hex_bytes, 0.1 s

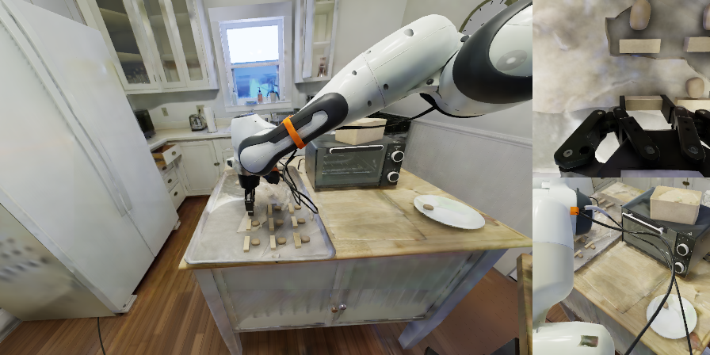R -85 401 507, -6 100 2, 3 2 -100, 50. Camera 428, -3 47 88, 100 7 0

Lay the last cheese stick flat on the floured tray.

7FF803804800800800E00
